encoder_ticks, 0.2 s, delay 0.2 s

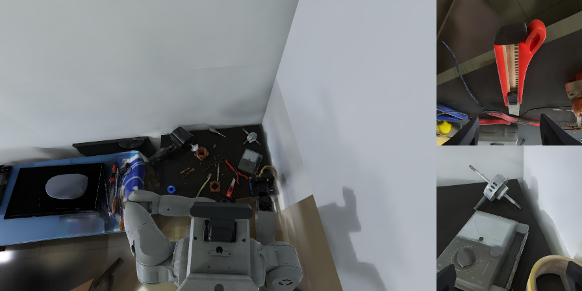R joints 30 -4 -4 127 -5 -26 0, 450 -259 152, 95 -3 -32, -3 -100 0, 89. L joints 39 34 -93 -125 -84 -16 80, 299 -58 76, 44 -19 -88, 38 92 0, 49. Camera 78 16 1362, 41 -1 -91, 2 -100 2
2392,2008,2006,3492,1994,1757,2044,89,2486,2434,991,621,1094,1861,2959,49

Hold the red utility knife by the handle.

2392,2008,2006,3492,1994,1757,2044,89,2481,2437,987,633,1089,1860,2946,50
